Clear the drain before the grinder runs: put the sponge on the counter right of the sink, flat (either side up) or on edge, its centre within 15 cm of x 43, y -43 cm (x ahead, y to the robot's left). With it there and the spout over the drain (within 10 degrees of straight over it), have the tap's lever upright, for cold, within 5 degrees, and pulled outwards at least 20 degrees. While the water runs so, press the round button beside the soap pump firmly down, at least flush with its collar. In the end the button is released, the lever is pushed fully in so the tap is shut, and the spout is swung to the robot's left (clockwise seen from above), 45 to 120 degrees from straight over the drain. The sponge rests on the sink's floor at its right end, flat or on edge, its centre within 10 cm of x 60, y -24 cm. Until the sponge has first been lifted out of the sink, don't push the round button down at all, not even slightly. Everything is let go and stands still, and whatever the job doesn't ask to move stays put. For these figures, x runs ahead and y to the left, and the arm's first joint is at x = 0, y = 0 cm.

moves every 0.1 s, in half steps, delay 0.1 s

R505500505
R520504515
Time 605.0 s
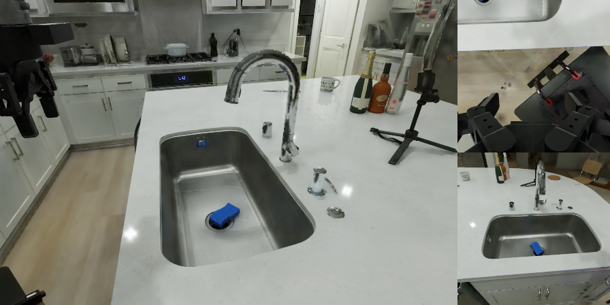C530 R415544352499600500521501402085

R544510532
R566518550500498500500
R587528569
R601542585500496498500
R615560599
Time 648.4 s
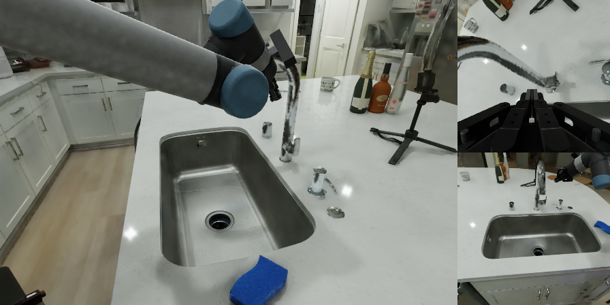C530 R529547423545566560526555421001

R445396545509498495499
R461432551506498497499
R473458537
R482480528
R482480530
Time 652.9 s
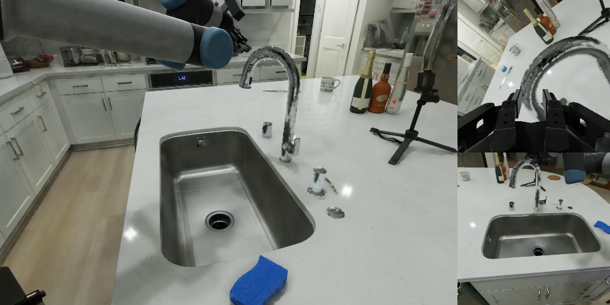C530 R512521464559544568534563430035

R498494498500500500540
R498492498500500500531
R498492500500500500519
R500494498500500500506
R500494500
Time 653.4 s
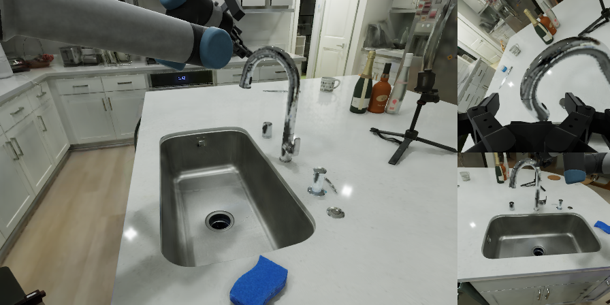C530 R512521463559544568534563430085

R500496500
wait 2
R503502492
R518516472494500497500
R536534442484500496500
R557556409477500495500
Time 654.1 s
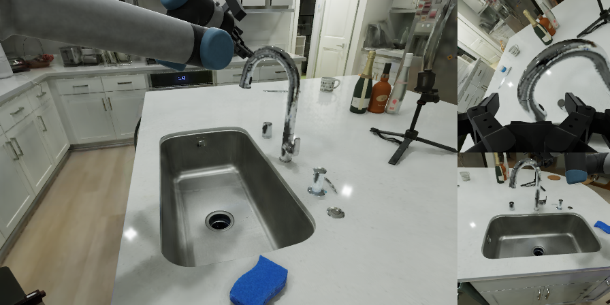C530 R514523459559546566535560428085

R568572376470500496500
R574588347466498495500
R573600322462496497500
R567610299460494498500
R553618283458494500500
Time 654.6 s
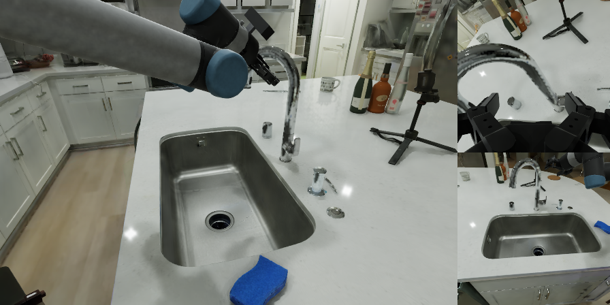C530 R529541428560558555538540416085

R534622273457492502500
R514622268459488506500
R494620269462486509500
R473616276466484511500
R453614287468484512500
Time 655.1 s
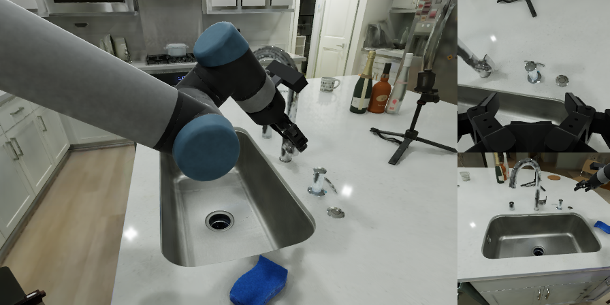C530 R533571371553577536545511412085

R438604306474484513500
R427596326478484513500
R422584350482484514500
R419574373486484512500
R424562396490486511500
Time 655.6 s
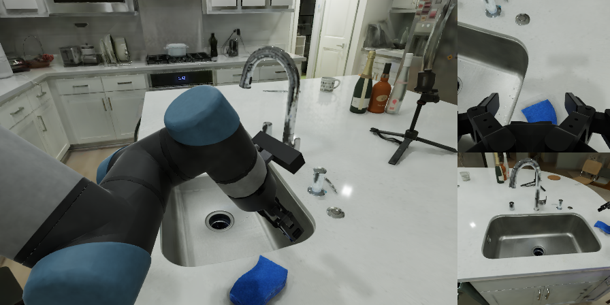C530 R517592332540587528556500417085

R434550420493490509500
R449538444495492505500
R466524467497496504500
R484512486
R496504497
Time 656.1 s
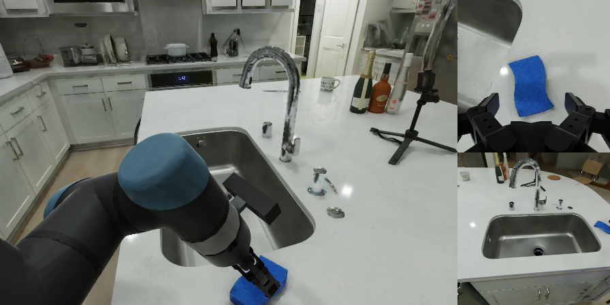C530 R507599320535590527561500420085

hold
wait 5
R502514502
R503524506
R507532509
R507532511
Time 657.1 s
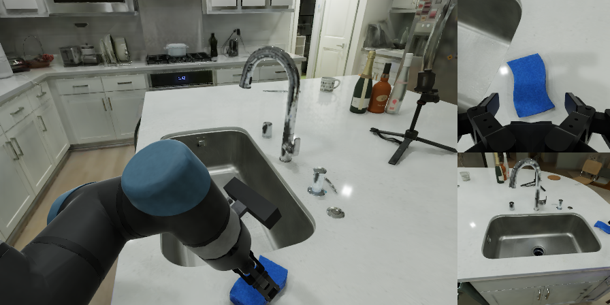C530 R507602321535590527561500420085

R507532511500498500500
R505520509
R507518507
R509520507
R511524510
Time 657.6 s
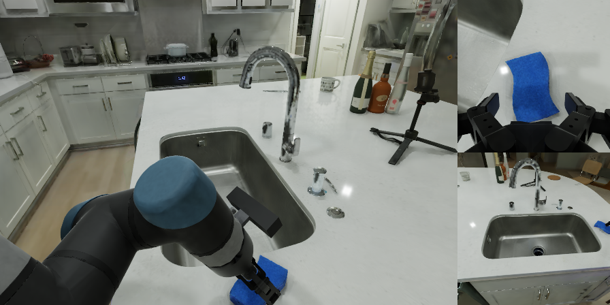C530 R509608322534590527561500421085

R509522509
R509518509
R509518507
R509514507
R507514505
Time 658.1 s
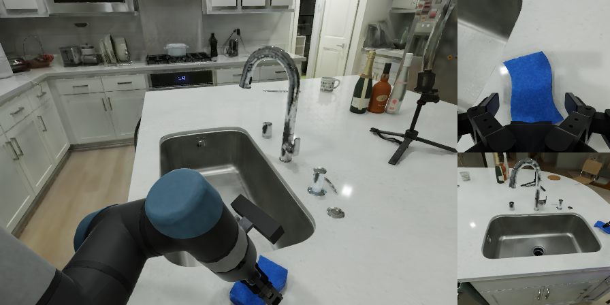C530 R510613324534590527561500421085

R505508505
R505508505
R505506505
R507510505
R507508505
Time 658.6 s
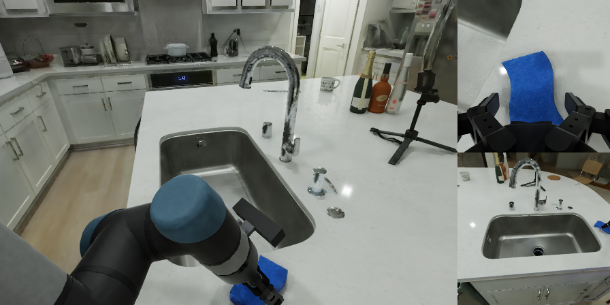C530 R511615324534590527561500421085

R507508505
R505506505
R506506503
R506506503
R506504503
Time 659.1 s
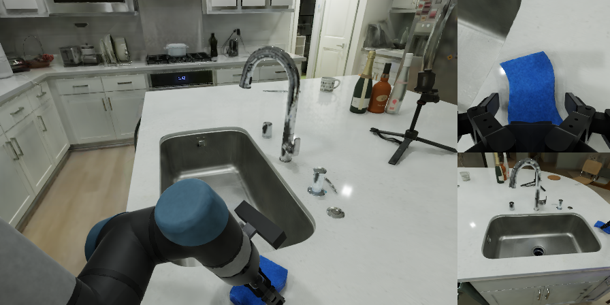C530 R512617325534590527561500421085

R505504505
R503504505
R504504503
R504504503
R504504503
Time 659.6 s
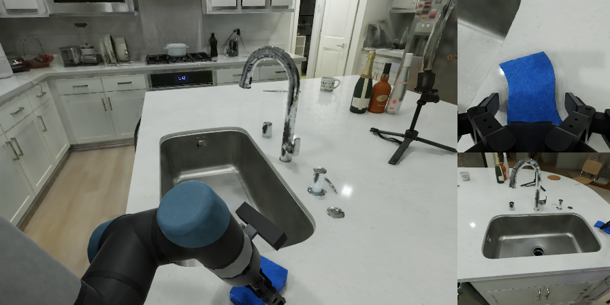C530 R512618325535590527561500421085

R506506503
R506504503
R506504503
R503504505
R504504503
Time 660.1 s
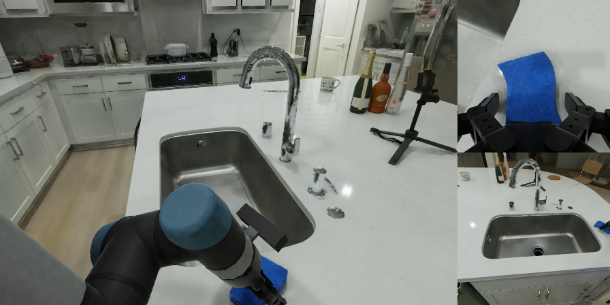C530 R512619326534590527561500421085

R504502503
hold
hold
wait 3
R500500502500498500460
R500500500500498500460
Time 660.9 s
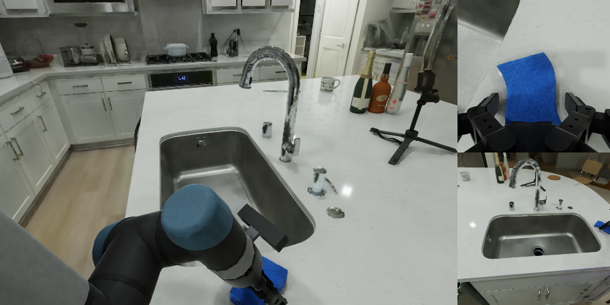C530 R513619326535590527561500421083

R500500500500500500460
R500500500500500500460
R500500500500500500460
R500500500500500500460
R500500500500500500460
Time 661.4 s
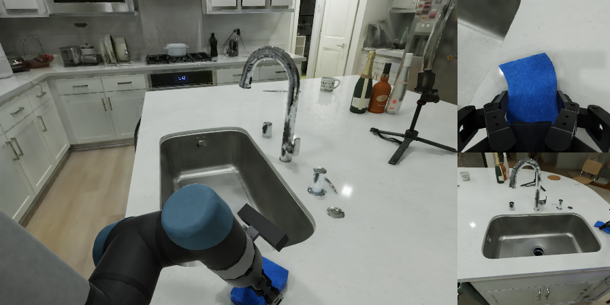C530 R513619326535590527562500421060

hold
hold
hold
hold
R500468502500504500490
R499436506500506500490
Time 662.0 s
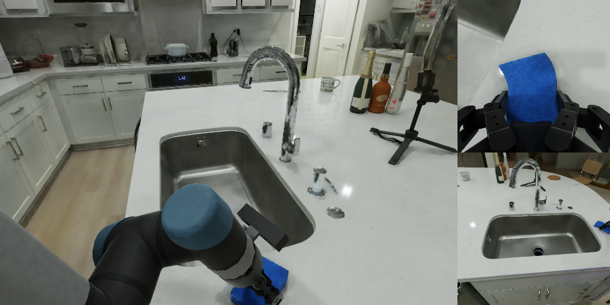C530 R513619326535590527561500421059

R498436516500518500490
R497462524500526500490
R496482526500530500490
R496486528500530500490
R494492529500532498490
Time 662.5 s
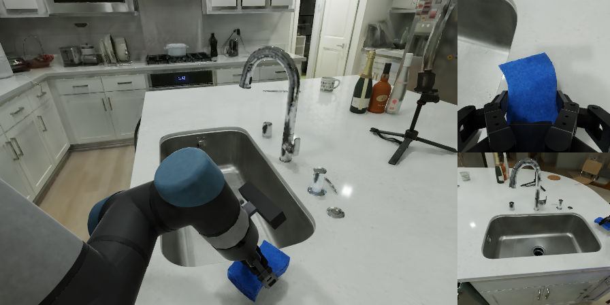C530 R512610331538590520546500411059

R496494526500528498490
R494496525500528498490
R494498527500530500490
R494498527500528500490
R496498526500528500490
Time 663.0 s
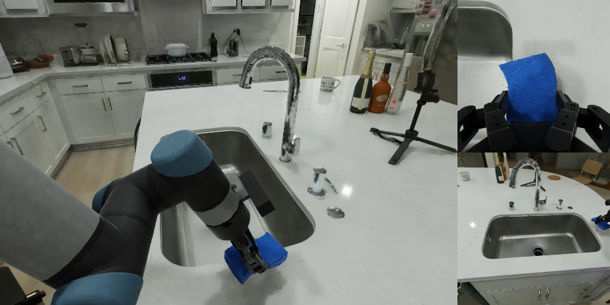C530 R511609336542590511525500403059

R496498528500532500490
R496500526500530500490
R494498525500530500490
R494498527500530500490
R494498527500528500490
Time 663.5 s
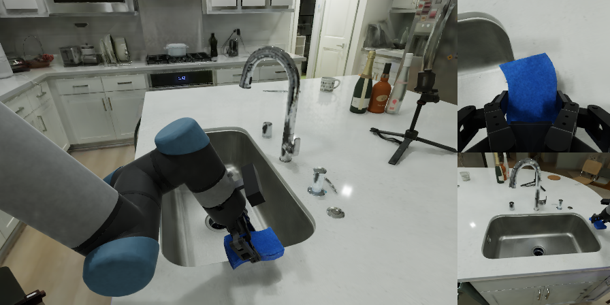C530 R510609342544590501502500400059

R496500526500528500490
R494500527500530500490
R494500525500528500490
R494500527498528500490
R494502527500530500490
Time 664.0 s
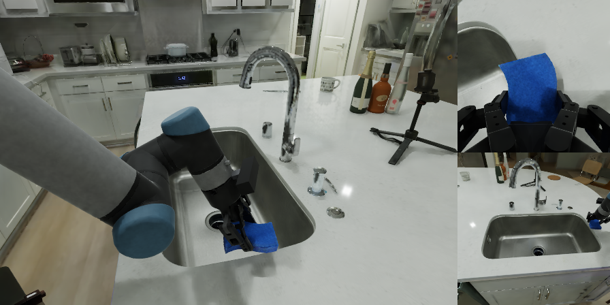C530 R509609348543590491479500402059

R494502527500530500490
R494504525500528500490
R496504528500530500490
R496506528500528500490
R494508527500528500490
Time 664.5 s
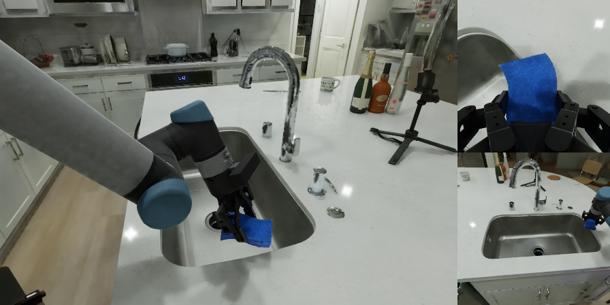C530 R508610354539590481456500410059

R494510527498528500490
R494512529500530500490
R496514528500526500490
R494518527500524500490
R496518528500524500490
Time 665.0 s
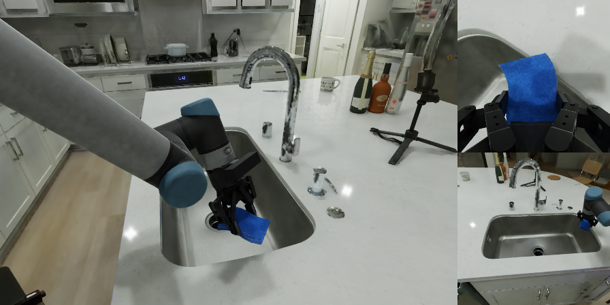C530 R507613361533590472436500423059

R495516523500522500490
R497518520500518500490
R497522520498516500490
R497524522500516500490
R497524522500516500490
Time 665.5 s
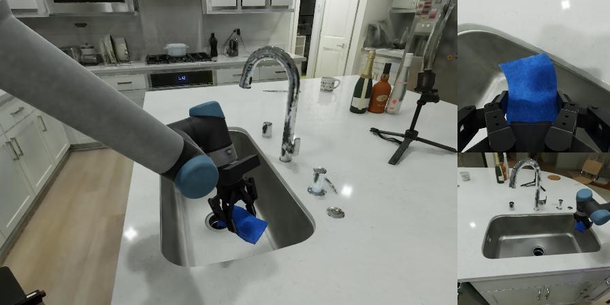C530 R506618366529590467425500434059

R497526520500516500490
R498520516498512500490
R496520514500510500490
R498522514500508498490
R498530516500510498490
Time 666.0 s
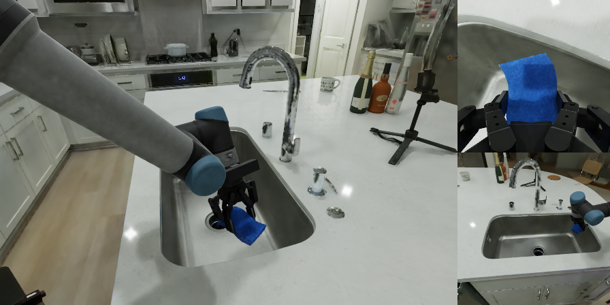C530 R505622369526590465419500441059

R498530516500508500490
R498530514500508500490
R498528514500508500490
R498530516500510500490
R498528516500508500490
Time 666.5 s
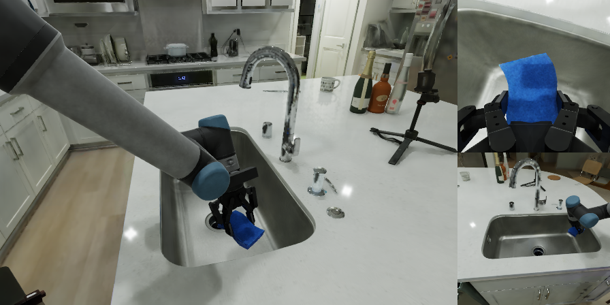C530 R505630372523590463415500448059

R498528514500508500490
R498528512
R498530512500506500490
R498532512500506500490
R498532514500506500490
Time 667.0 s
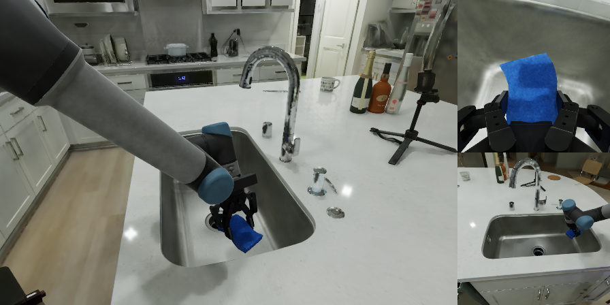C530 R505636374521590462412500452059

R498532514500506500490
R498530514
R498530512500506500490
R497530510
R497532510
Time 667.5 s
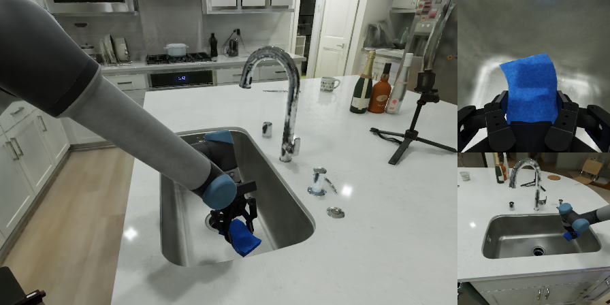C530 R504643377519590461410500456059

R497532508500502500490
R499532510
R499532508
R499532510500502500490
R499532510
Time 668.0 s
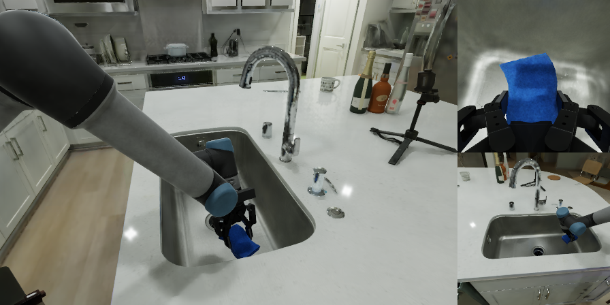C530 R504651378519590460410500457059

R499530510500504500490
R499530508
R499532506
R497534506
R497532506
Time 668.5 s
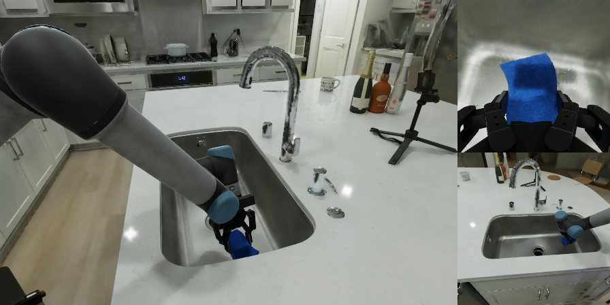C530 R504658380518590460409499459059

R499532508
R499532508
R499532508
R497530506
R499520506
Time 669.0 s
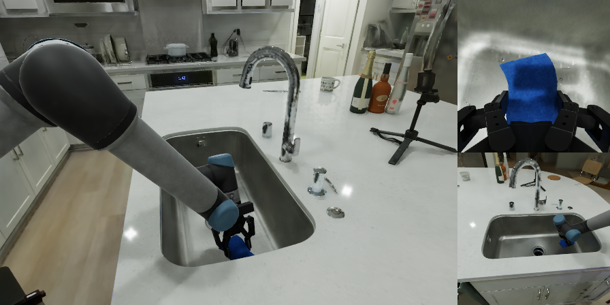C530 R503665381518590460409499459059

R499518506
R499518506
R499524504
R499522504
R499520506
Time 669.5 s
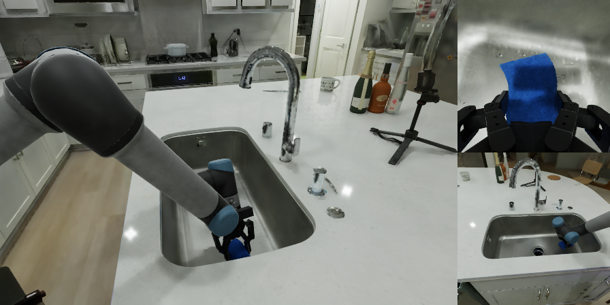C530 R503670381518590460409499459059

R499516506
R499514504
R499514504
R499514504
R499512504
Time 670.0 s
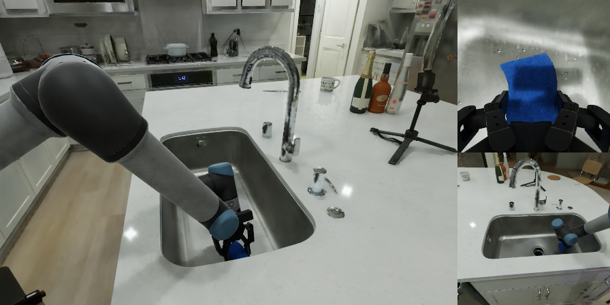C530 R503673382518590460409499459059

R499510504
R499508504
R499508504
R499508504
R499508504
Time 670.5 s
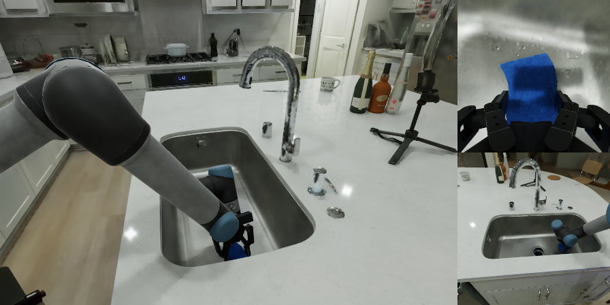C530 R503675382518590460409499459059

R499506504
R498506502
R498506502
R500506502
R499506504
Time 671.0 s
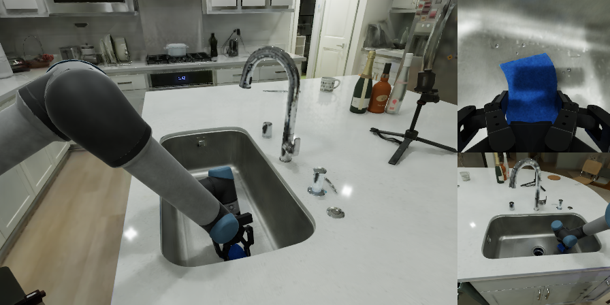C530 R503676382518590460409500459059

R499506504
R498508502
R498508502
R498506502
R500506502
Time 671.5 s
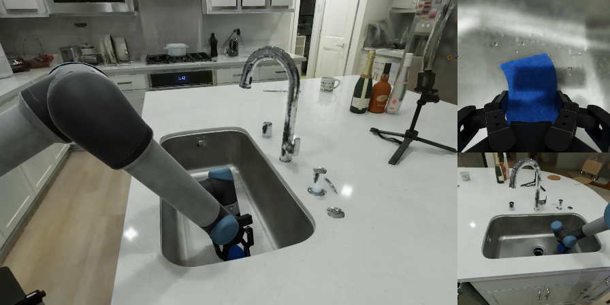C530 R503677382518590460409500459059

R500504502
hold
hold
hold
R498500502500500500526
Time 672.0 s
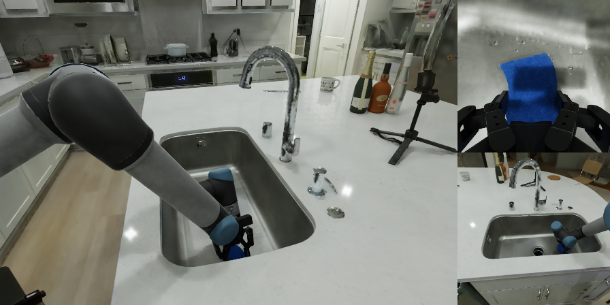C530 R503678382518590460409500459059

R500500502500500500526
R500500500500500500526
R500500500500500500519
R498500500500500500506
hold
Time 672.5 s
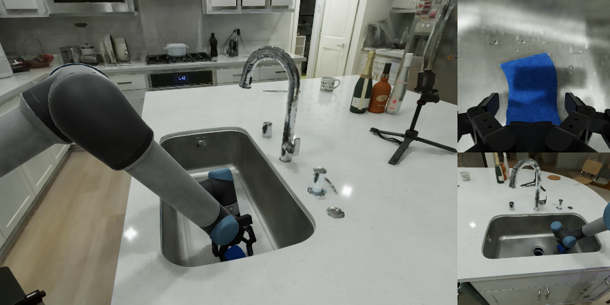C530 R503678383518590460409500459085

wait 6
R500472500
R502444500
R500410502
R499396504
R494388511
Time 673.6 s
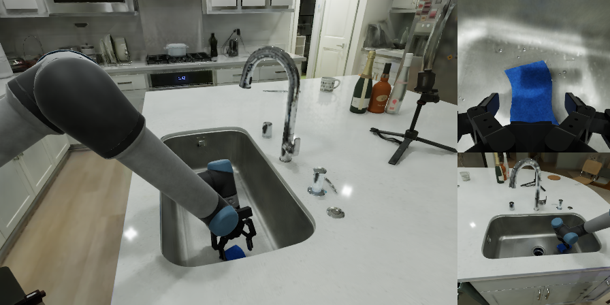C530 R503668383518590460409500459085

R492388517
R487390522
R485390524
R482390528
R482390528
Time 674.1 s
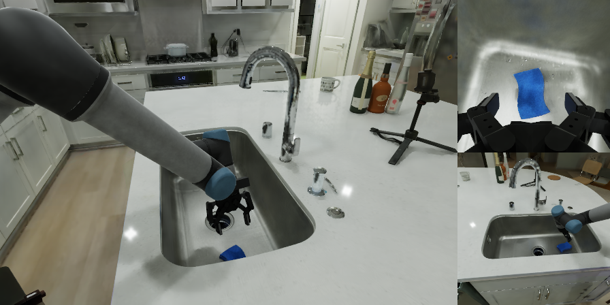C530 R499641387518590460409499459085

R489428519
R499466508
R502494502
R504494503
R504494501
R504494501
hold
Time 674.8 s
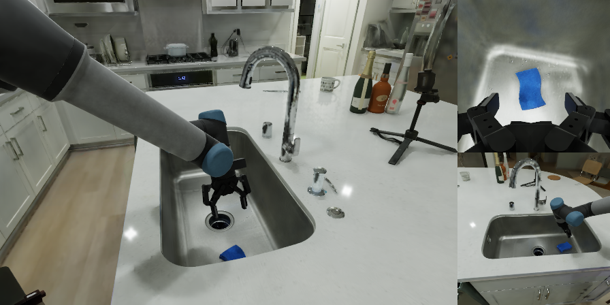C530 R498632390518590460409500459085

hold
hold
hold
hold
hold
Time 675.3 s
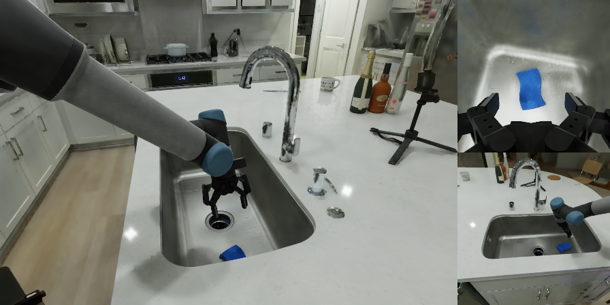C530 R498632390518590460409500459085

hold
hold
hold
hold
hold
